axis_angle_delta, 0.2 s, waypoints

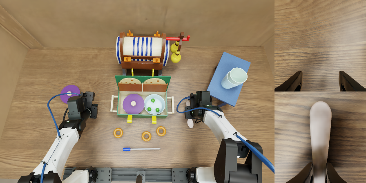R 316 -275 16, 17 1 -99, 1 -100 0, 14. L 344 269 80, 56 0 -83, -9 -99 -6, 43. Camera 148 -5 869, 33 3 -94, 0 -100 -3

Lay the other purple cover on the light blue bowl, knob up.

right position: 0.0 0.0 0.0; gripper: 0.0
left position: 2.5 1.1 3.1; rotation: -0.51 -0.69 -0.51 9.8; gripper: 4.3
